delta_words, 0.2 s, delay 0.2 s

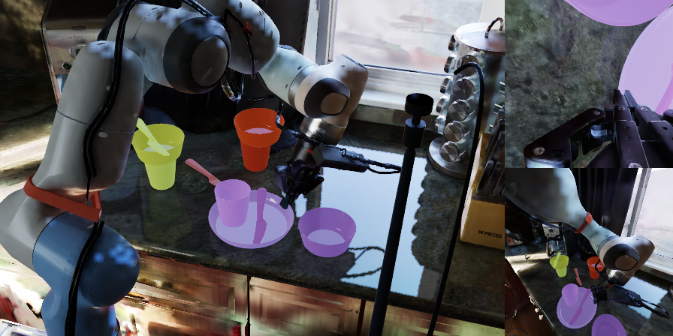R 76 863 1063, -38 90 -21, -80 -43 -42, 3. Camera 889, 0 59 81, 100 0 0

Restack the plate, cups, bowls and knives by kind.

R left 7 down 1 away 2 tipaway 1 cw 1 close 3
